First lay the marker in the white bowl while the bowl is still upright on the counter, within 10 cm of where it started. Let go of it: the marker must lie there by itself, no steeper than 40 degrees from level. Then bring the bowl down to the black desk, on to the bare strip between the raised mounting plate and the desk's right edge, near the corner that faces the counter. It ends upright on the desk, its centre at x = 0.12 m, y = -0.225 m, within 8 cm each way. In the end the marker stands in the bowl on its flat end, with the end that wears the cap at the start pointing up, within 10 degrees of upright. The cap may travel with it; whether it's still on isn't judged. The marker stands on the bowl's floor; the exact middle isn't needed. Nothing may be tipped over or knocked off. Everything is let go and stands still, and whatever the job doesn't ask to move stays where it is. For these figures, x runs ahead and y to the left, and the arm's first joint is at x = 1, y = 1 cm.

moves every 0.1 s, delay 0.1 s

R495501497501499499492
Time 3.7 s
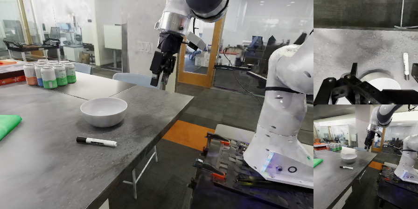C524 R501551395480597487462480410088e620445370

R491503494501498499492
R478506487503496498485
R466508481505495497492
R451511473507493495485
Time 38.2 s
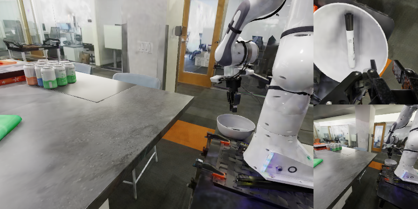C524 R599598458513597477508522597034e596445397

R462493459512497487500
R468493462512498487500
R478494472509499490500
R486494480507500492500
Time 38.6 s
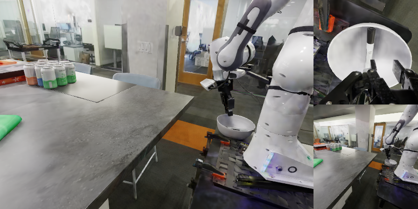C524 R589597446529595488506511599034e604443388

R493495489505501496500
R496496495504501498500
R498497497503501500500
R499498498
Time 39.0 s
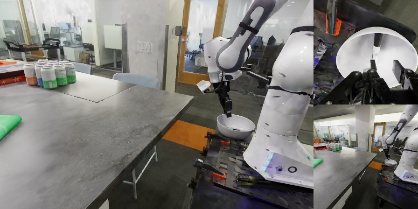C524 R587596443535593491506507600034e604443386

R499498497
R499498497
R498498497
R498499498
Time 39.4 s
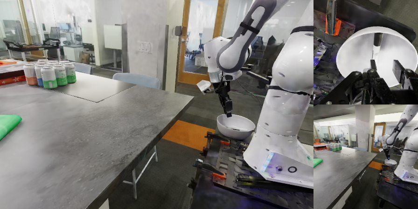C524 R587596443535593492506506600034e605443385

hold
hold
hold
hold
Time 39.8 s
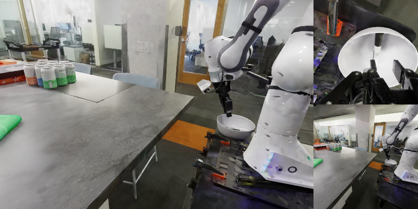C524 R587595442534594493507505600034e606443384

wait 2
R505515500
R509527499
R512537498
R512533498
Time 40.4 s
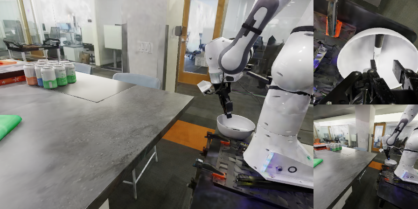C524 R587598442533594494506505600034e604443386

R512531500
R511528502
R510525503
R510522504
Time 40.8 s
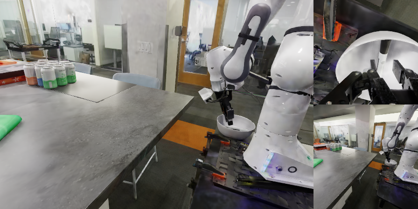C524 R590606440534594493506505600034e596444393

R509519505
R508517506
R508515508
R508514508
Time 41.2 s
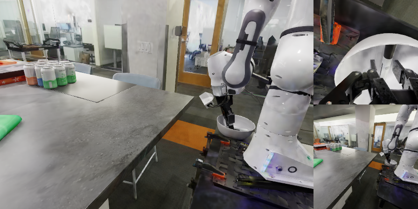C524 R591610439534594492506506600034e590445398

R508514509
R507512509
R506509509
R506506509
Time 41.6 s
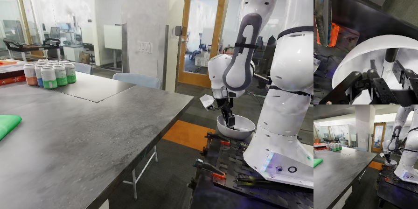C524 R592613439534594492506506600034e586447402

R505504509
R504503509
R503503509
R503503507
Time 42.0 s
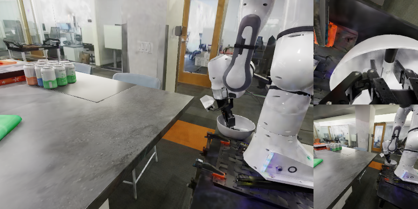C524 R593614440534594492507506600034e585447403

R502502505
R501502502
hold
hold
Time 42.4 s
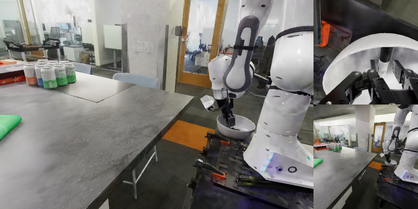C524 R593614441534594493507505600034e584448404

hold
hold
hold
hold
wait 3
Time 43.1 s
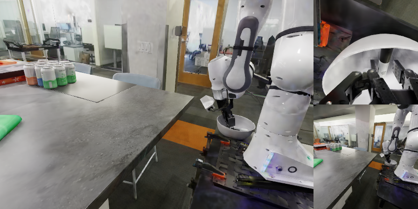C524 R593615441534594493506505600034e584448404

hold
hold
R500499500500500500466
R500499500500500500466
R500499500500500500469
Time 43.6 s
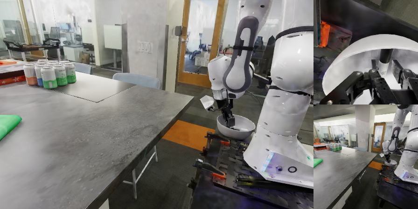C524 R593615441534594493506505600026e583448404

R500499500500500500480
R500499500500500500485
R500499500500500500485
R500499499500500500485
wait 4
R501496499
R501492498
R501484498499500500490
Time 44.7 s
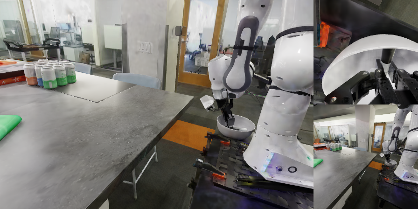C524 R593614441534594493506505600015e584448404

R501476498498500500490
R500469499494500501490
R499464499490500502490
R497464499483500503490
